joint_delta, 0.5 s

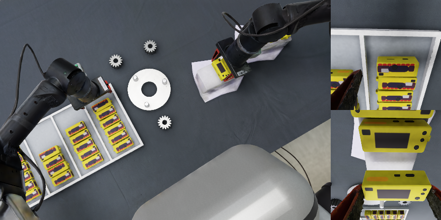R joints 25 115 -53 -9 -65 157, 350 -265 116, 3 32 -95, -100 9 0, 60. L joints -26 166 -100 13 81 -65, 483 79 63, -2 -5 -100, -4 -100 5, 86. Camera 217 8 919, 15 -10 -98, -55 -84 0

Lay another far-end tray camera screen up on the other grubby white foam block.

R507514501492465528487 L508512510537522493501
